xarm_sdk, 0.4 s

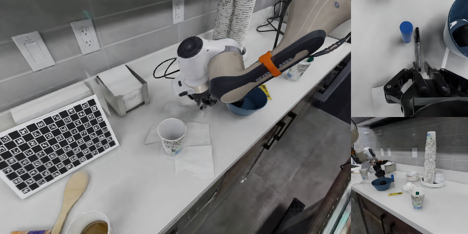R 630 146 21, 12 -41 -91, -95 -31 2, 29. Camera 267 607 556, 52 -44 -73, -64 -77 1
arm.set_servo_cartesian([629.8, 146.5, 20.8, 178.9, -25.0, -71.5])
arm.set_gripper_position(282)

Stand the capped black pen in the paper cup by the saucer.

arm.set_servo_cartesian([633.9, 148.3, 16.9, 180.1, -25.1, -72.0])
arm.set_gripper_position(289)
